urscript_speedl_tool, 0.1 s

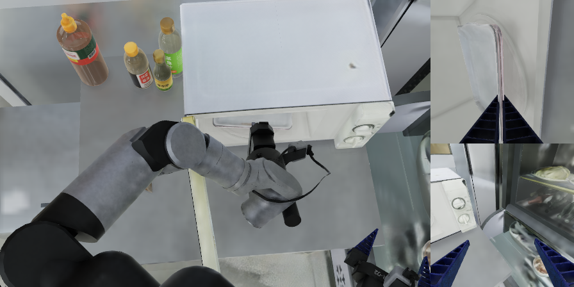R 371 881 79, 52 24 82, 85 -4 -52, 103. L 101 1037 397, -1 60 80, -3 80 -60, 7. Camera 1124, 0 95 32, 100 0 0

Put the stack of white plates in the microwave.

speedl(in_tool([0.000, 0.000, 0.000, 0.00, 0.00, 0.00]), a=5) # right
rq_move(0) # right
speedl(in_tool([-0.002, 0.002, 0.072, 0.07, -0.05, 0.00]), a=5) # left
rq_move(255) # left
